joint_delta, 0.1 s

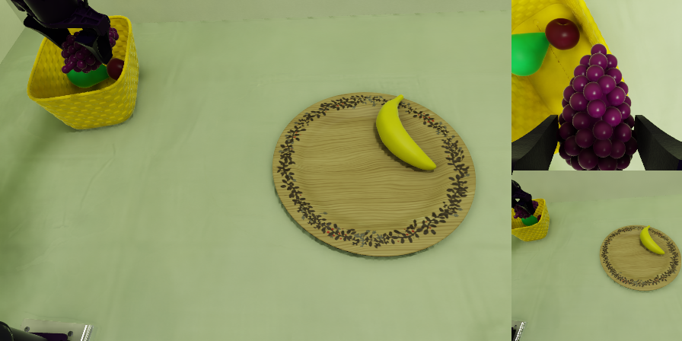R joints -2 111 -94 4 67 17, 427 -3 163, 17 6 -98, -34 -93 -11, 66. Camera -31 -333 511, 54 12 -83, 5 -99 -11

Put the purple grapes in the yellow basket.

R532510468504512477459
